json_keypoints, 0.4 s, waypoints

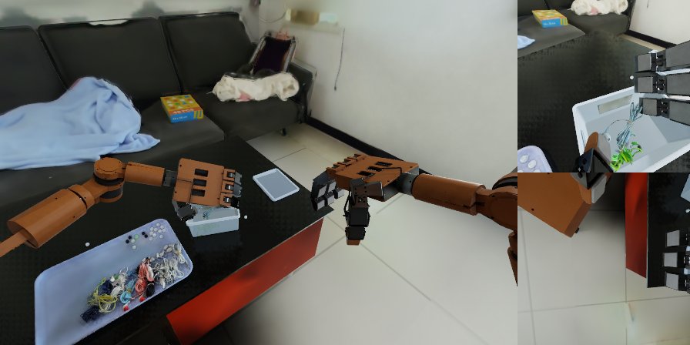R 482 -227 196, -44 -13 -89, -84 40 36, 114, tips -130 -32 146, -225 -161 110, -201 -193 108, -174 -219 95. L 669 179 89, 50 48 -72, 75 -65 9, 69, tips -131 53 134, -168 137 124, -137 160 125, -109 183 116. Base. Camera 86 0 668, 79 -1 -61, -1 -100 0
{"right": {"points": [534.8, -211.5, 302.4, 538.5, -254.3, 171.9, 425.6, -200.3, 219.7], "thumb": [-129.8, -31.8, 146.2], "index": [-224.8, -160.8, 110.0], "middle": [-200.9, -192.6, 108.1], "ring": [-173.8, -218.8, 94.7]}, "left": {"points": [608.6, 120.9, 175.3, 702.2, 149.7, 93.0, 635.4, 207.5, 84.9], "thumb": [-131.1, 53.2, 134.4], "index": [-167.6, 136.8, 124.2], "middle": [-137.1, 159.5, 124.7], "ring": [-109.5, 182.8, 116.3]}, "base": [0.0, 0.0, 0.000]}

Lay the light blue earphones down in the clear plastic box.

{"right": {"points": [534.1, -211.0, 302.2, 538.2, -254.4, 171.9, 425.3, -200.0, 219.1], "thumb": [-130.3, -32.4, 145.8], "index": [-225.5, -161.2, 109.4], "middle": [-201.3, -192.8, 107.8], "ring": [-174.8, -219.4, 93.9]}, "left": {"points": [609.4, 119.7, 171.5, 702.8, 149.6, 89.5, 635.7, 206.6, 81.5], "thumb": [-130.8, 52.1, 135.3], "index": [-168.0, 137.0, 123.8], "middle": [-136.9, 159.2, 124.3], "ring": [-110.1, 183.4, 116.1]}, "base": [0.0, 0.0, 0.001]}
